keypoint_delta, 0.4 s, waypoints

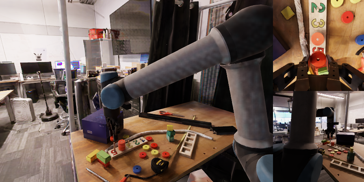R -118 364 588, 1 100 0, 55 -1 -83, 33. Camera 471, -1 24 97, 100 3 0

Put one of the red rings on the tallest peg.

R498511500518499473482499528
